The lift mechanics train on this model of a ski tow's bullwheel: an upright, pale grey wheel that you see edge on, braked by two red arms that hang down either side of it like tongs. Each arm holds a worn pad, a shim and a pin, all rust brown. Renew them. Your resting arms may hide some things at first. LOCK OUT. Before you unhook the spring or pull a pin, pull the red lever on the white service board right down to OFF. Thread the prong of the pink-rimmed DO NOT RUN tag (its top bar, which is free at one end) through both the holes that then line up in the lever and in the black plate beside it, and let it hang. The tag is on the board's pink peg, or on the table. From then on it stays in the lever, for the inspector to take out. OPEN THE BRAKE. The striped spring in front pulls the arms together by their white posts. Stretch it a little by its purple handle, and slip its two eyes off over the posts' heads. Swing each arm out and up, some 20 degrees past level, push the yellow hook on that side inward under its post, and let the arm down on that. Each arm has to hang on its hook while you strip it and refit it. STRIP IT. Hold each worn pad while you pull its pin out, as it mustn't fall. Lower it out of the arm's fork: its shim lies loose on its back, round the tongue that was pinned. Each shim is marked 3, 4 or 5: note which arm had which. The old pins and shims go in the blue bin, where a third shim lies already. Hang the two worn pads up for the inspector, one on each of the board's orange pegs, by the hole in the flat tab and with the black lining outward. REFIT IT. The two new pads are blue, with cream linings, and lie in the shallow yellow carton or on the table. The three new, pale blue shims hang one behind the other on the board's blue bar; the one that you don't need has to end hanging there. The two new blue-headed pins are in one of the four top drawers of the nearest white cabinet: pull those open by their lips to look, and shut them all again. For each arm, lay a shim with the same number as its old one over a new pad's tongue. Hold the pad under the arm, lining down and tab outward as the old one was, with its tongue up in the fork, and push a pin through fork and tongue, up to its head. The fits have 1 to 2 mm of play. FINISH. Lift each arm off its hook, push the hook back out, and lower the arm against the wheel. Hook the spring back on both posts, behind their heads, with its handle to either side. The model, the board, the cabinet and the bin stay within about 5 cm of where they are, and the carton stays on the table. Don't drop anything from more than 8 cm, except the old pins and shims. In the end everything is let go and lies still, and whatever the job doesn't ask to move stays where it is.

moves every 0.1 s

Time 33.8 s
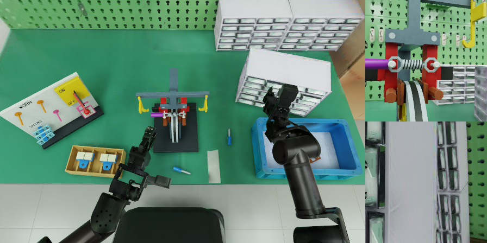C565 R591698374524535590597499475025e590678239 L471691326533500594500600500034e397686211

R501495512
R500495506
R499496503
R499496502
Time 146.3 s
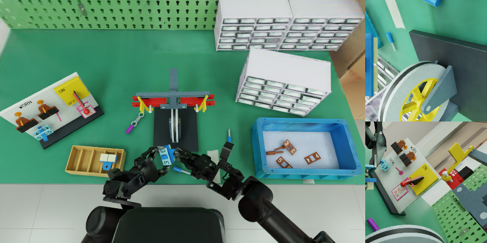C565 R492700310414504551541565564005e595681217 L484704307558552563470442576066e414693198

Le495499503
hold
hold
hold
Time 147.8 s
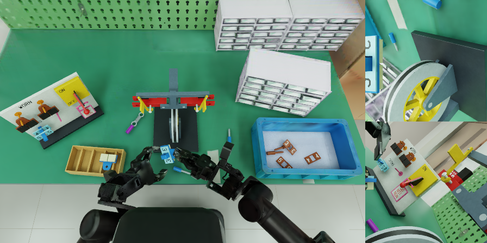C565 R492700310414503551541565564005e596681217 L481701304560549563473438574082e408690197

L487494486525518508500
R510508503496499498495 L489506490527520512500
R520515505492497497495 L493512496528521512500
R539525514487495495495 L497512498529522511500
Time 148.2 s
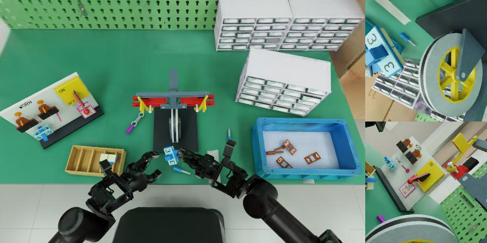C565 R497704310412510547539570559005e598679219 L480700300574531560502410544082e390679197

R552533519483494495495 L495511501529521512500
R560533527482495495495 L497509501529521512500
R559530530481496497495 L499508502529521511500
R556518540479500502495 L499508503529522510500e496498530
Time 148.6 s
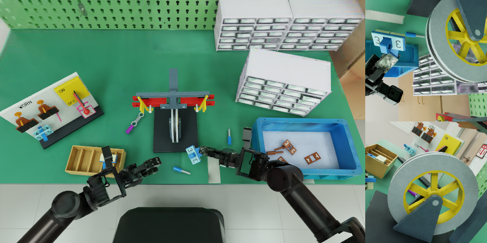C565 R519718319409524534537584539005e602672230 L480703299587520545524403497082e382674209

R553510546478503506495 L499508503529522510500
R534485554482511515495 L499509506529521510500
R518464559486519521495 L500511505529522509500
R505457552490520522495 L501513506529523509500
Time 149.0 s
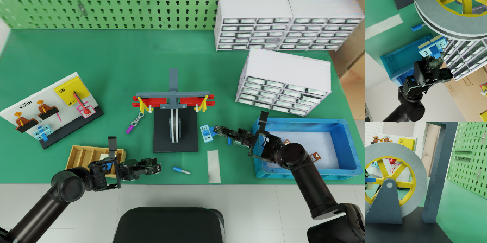C565 R531710340412513545519598510005e597671242 L480708300596518522527420447082e383674221

R502458546491521521495e479518499 L501515506529523509500
R500463531494515516495e485516494 L502516508529523508500
R499467517497509511495 L503519508528523507500
R501475508499504504495 L503523510527524507500
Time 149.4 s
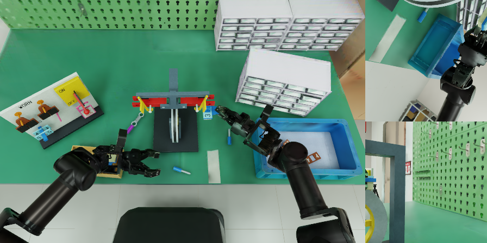C565 R531696352420501561501600500005e592676241 L480716302596526496509454412082e388675232

R499483501 L503527511527524507500
R501493500 L503528513525523506500
R502498500 L503529513523521506500
L502526513519517505500
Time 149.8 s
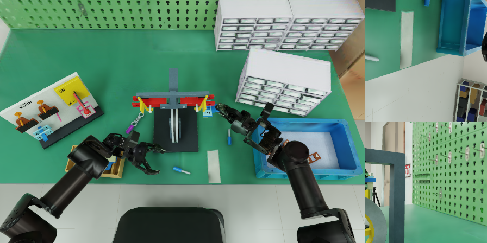C565 R530693352421500561500600500005e593676241 L481728306589540477480488403082e398677244

L501524511515515504500
L501517509510510503500
L501510506506506502500
L500504503503503501500
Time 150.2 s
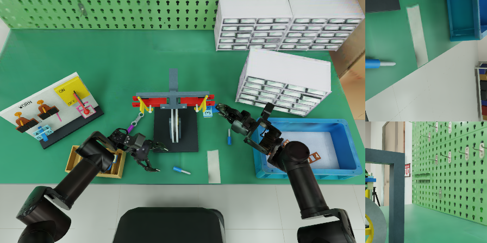C565 R531693352421500561500600500005e593676241 L481734309584547471468500405082e405678250

L501501501
L500501500
hold
L501501500500500501460
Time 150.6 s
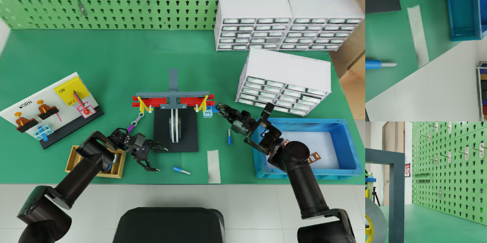C565 R531693352421500561500600500005e593676240 L481734309584547471467500405077e405678251

L501500500500500500460
L501499500500500500463
L500500500500500500482
L500500500500500500493
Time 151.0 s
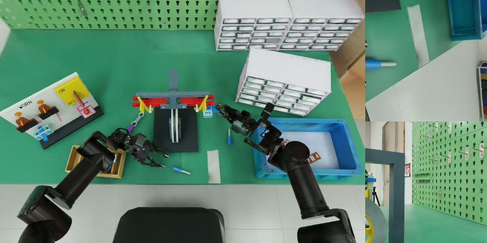C565 R531693352421500561500600500005e593676240 L481734309583547471467500406035e405678251

hold
hold
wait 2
L505505498
L510509496
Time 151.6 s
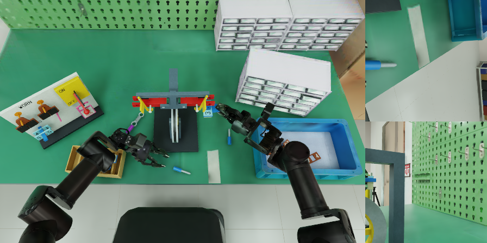C565 R531693352421500561500600500005e593676240 L482735309584547472468501405035e406678251

L518516492
L523522489
L521521489
L516517491
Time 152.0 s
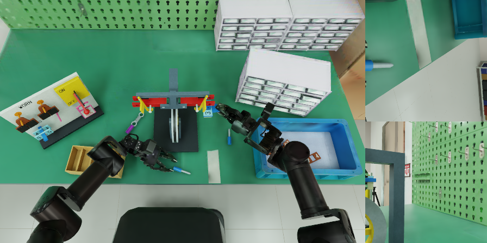C565 R531693352421500561500600500005e593676240 L490742306584547472467501405035e412681251

L509512495
L506508495
L503505497
L502503498
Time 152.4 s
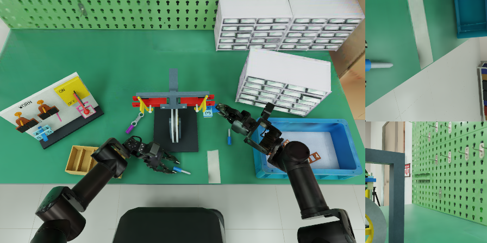C565 R531693352421500561500600500005e593676240 L492744305584547471467500405035e414682251

L500502499
hold
hold
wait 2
L500501499500499500465
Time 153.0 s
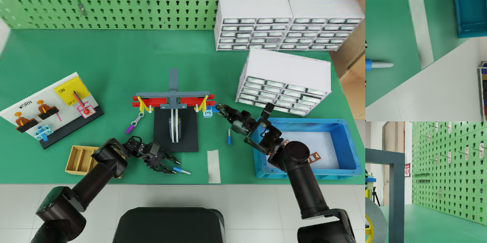C565 R531693352421500561500600500005e593676240 L492745305584547472468500405029e414682251

L500500499500499500465
L500500499500500500478
L500500500500500500486
L500500500500500500486
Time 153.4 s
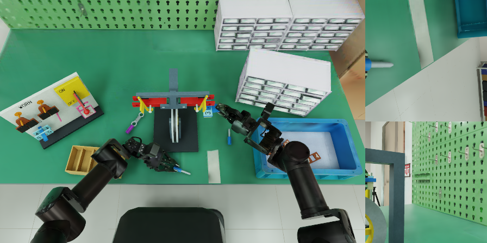C565 R531693352421500561500600500005e593676240 L492745304584547472468500405014e414682251

L500500500500500500486
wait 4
L500490500
L500480500
L505467502495494495490
L509459504489489491490
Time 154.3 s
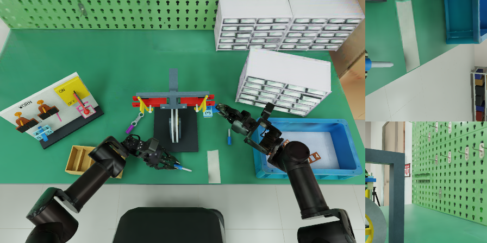C565 R531693352421500561500600500005e593676240 L493737305586544473472497404014e409681249

L513462504484483487490
L516466506480479484490
L516470504478478484490
L516470505478478484490
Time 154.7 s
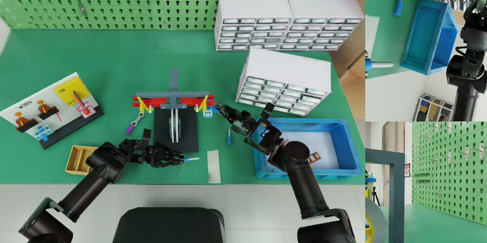C565 R531693352421500561500600500005e593676240 L499723308598519492497473404014e406684241

L516469505479478483490
L516469505479478483490
L517469504478478483490e515518461
L516469504478478483490e522519458
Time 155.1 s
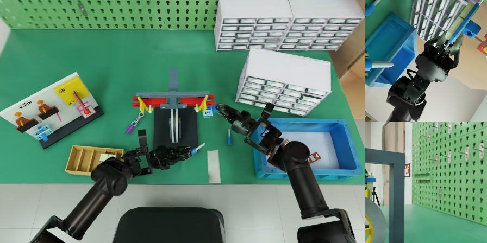C565 R531693352421500561500600500005e593676240 L507708312596496527519439423014e410690226

L515468505478477482490
L515469505478477482490
L516469504478478482490
L515469505479478482490
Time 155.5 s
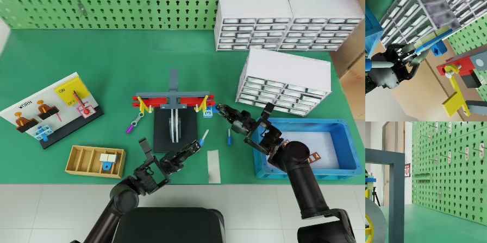C565 R531693352421500561500600500005e593676240 L513696316579488560521413455014e424696210

L514468505479477483490e539504469
L515469505478477482490e541500473
L518471503481481483490
L517473506482483484490
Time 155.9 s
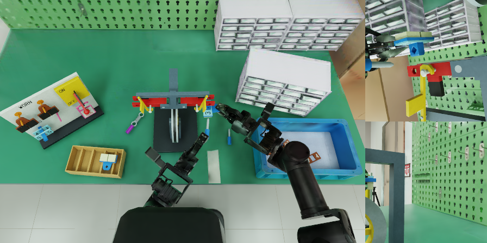C565 R531693352421500561500600500005e593676240 L518685320552496585509401490014e441697202

L511479514487487489490e509502527
L512482519493493493490e501502541
L507490518498497497490
L505494513
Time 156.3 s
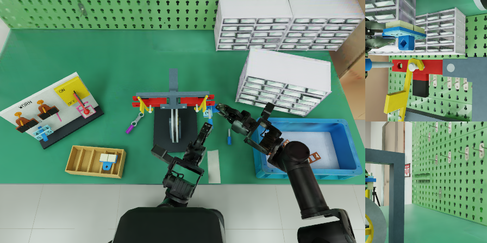C565 R531693352421500561500600500005e593676240 L521680326543500590500400500014e443697212

L501499507e494500515
L500499503e493500511
hold
hold
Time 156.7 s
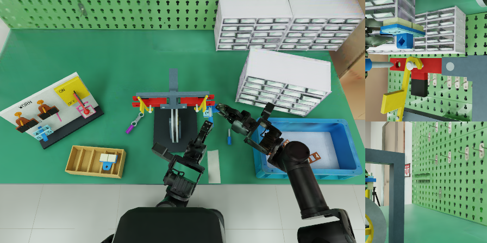C565 R531693352421500561500600500005e593676240 L521680328543499590500400499014e442697215

hold
hold
R501497501
R502495501
R503492502
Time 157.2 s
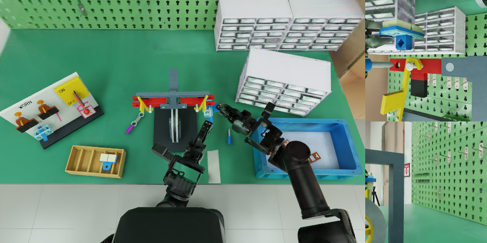C565 R531692352421501561501600500005e593675240 L521680328543500590500400500014e442697215

R503492502501501499495
R502491502
R501492500
R500492500
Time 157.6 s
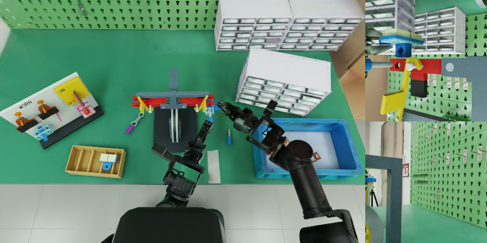C565 R532689352421501562502600501005e594675240 L521680328543500590500400500014e442697215

R500492500
R500493500
R501493500
R500493500
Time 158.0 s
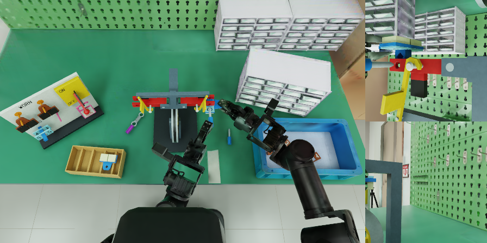C565 R532686352421501562502600501005e595675240 L521680328543500590500400500014e442697215

R500494500
R499495500
R498495500
R498495500
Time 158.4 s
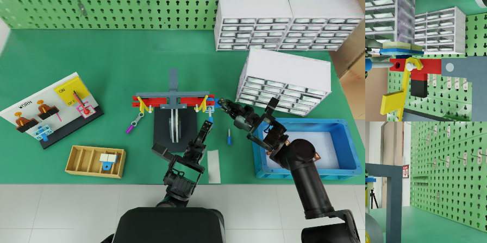C565 R531684352421501562502600501005e595674240 L521680328543500590500400500014e442697215

R499496500
R499497500
hold
hold
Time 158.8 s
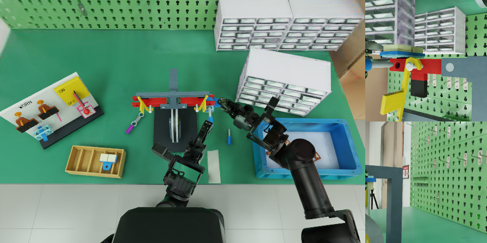C565 R531683352421501562502600501005e595674239 L521680328543500590500400500015e442697216

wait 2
L500500503
L500500506499500500490
L499499508e491499519
L500497508e488498523
